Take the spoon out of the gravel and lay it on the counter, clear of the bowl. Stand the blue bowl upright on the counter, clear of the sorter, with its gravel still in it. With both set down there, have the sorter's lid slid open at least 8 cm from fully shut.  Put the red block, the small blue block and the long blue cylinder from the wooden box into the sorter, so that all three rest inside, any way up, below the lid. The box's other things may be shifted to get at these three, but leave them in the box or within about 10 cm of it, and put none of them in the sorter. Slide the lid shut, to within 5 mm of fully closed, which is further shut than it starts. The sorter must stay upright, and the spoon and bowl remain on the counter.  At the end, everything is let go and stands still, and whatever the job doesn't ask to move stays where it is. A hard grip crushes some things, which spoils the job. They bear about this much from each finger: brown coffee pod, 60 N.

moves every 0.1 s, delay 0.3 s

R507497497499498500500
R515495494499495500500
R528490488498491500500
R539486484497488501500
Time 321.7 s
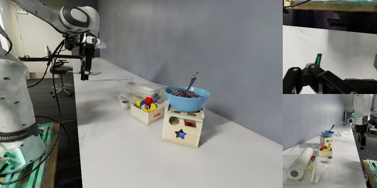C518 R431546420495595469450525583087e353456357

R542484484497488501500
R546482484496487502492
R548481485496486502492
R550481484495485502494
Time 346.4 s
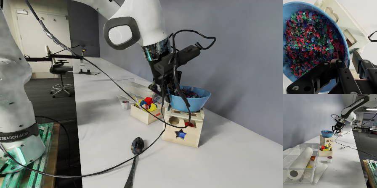C518 R531547377537591520420542457017e396449365

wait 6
R500489500500502500498
R500479500500503500497
R505466494500508500498
R509454488500512500498
R517457476500516499497
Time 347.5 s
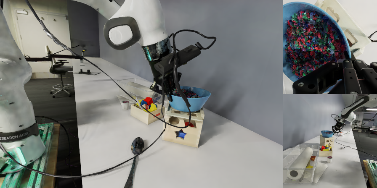C518 R531547377537591520420542457003e396449366

R522464466500518498497
R521475465499517498497
R525485462499518499497
R529491461499518500497
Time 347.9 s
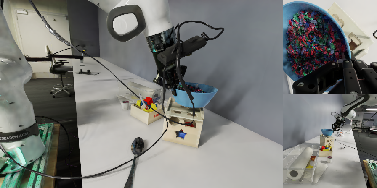C518 R535540374538591517416542465003e396449366

R530492463498517499497
R533492460498518499497
R534490459498519499497
R533489461498518498497
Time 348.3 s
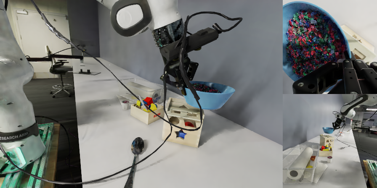C518 R541537365541591512412542479003e400449366

R534489459498518498497
R535490458498518498497
R533490460498517498497
R532498460498517498497
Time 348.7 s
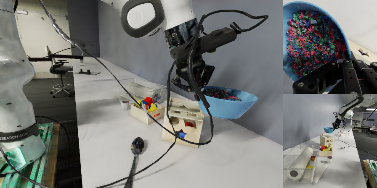C518 R549538355541591505409542493003e408451368

R532505460498517498497
R528507466498515498497
R524516472498512498497
R521524477499510497497
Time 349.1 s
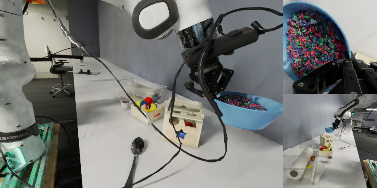C518 R557539345542591499409542506003e416454369

R517520483499508496497
R513524487500506496497
R511527491500504496497
R508520494500503496497
